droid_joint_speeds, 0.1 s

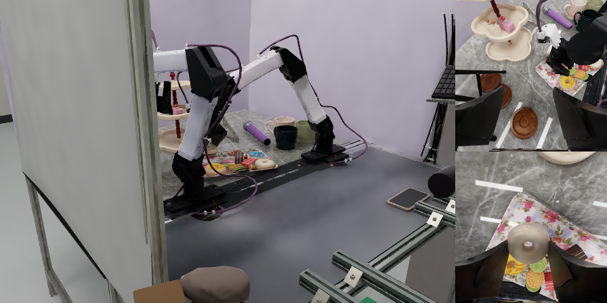R joints 67 121 94 -45 28 52, 230 94 73, 54 8 -84, 18 -98 2, 66. L joints 26 72 65 -76 70 83, 250 270 247, 45 -83 -34, -88 -47 0, 85. Camera -881 879 583, 73 -58 -36, -62 -78 0

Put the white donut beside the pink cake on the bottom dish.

[0.00, 0.00, 0.00, 0.00, 0.00, 0.00, 0.32, 0.00, 0.00, 0.00, 0.00, 0.00, 0.00, 0.01]
